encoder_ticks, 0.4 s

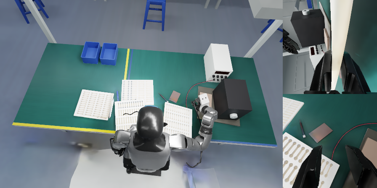R joints -17 -50 -33 -15 16 63 60, 301 -281 171, 73 36 -58, 44 -90 0, 36. L joints -7 16 -36 -16 86 -35 -15, 164 -113 62, 28 -92 -27, 1 29 -96, 10. Camera -188 42 1165, 46 2 -89, 9 -100 2
1853,1476,1669,1883,2234,2770,2725,36,1964,2229,1641,1868,3028,1649,1883,10

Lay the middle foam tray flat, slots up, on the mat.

1853,1476,1669,1883,2234,2770,2725,36,1957,2215,1640,1862,3007,1644,1806,50
